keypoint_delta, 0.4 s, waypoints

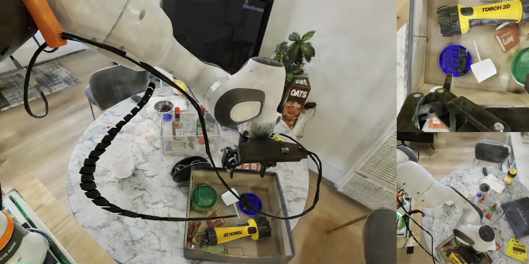R 158 539 362, 2 99 -16, -100 2 -4, 88. Camera 742, 2 70 71, 100 -3 0

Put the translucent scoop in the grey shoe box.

R488490494493500490501497490
